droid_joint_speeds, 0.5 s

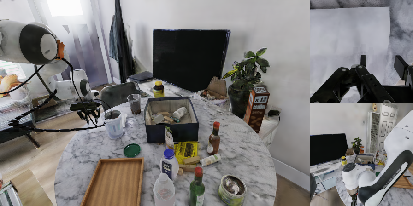R joints 29 52 12 -92 -18 142 5, 511 439 16, -1 -1 -100, -71 70 0, 50. Camera 156 -426 575, 66 58 -48, 63 -77 -7

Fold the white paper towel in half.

[-0.01, -0.07, 0.01, -0.03, 0.01, -0.04, -0.01, 0.43]
